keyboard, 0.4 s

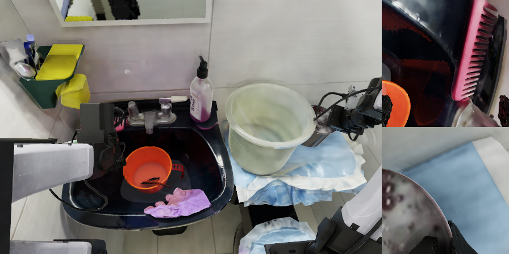R 482 595 484, 6 85 52, 94 13 -32, 9. L -224 521 359, -25 71 65, -26 -70 67, 93. Camera 667, 1 79 62, 100 -1 0

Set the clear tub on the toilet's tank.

R> d1 r2 w1 z16 L> a1 f6 w4 k2 q1
